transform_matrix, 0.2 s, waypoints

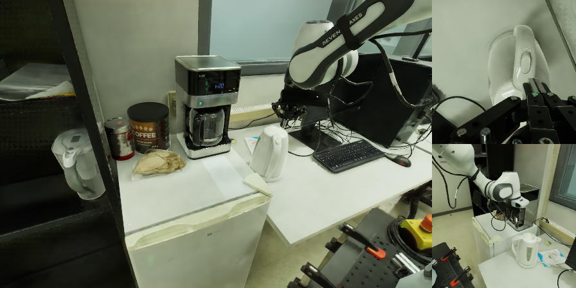R 553 -142 311, 11 -11 -99, 68 73 -1, 0. Camera 162 498 659, 65 -53 -55, -59 -80 7
matrix: -0.721 0.684 0.107 0.553 0.675 0.729 -0.112 -0.142 -0.155 -0.009 -0.988 0.311; gripper: 0.000

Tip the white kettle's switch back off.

matrix: -0.699 0.707 0.104 0.549 0.700 0.707 -0.105 -0.138 -0.148 -0.001 -0.989 0.311
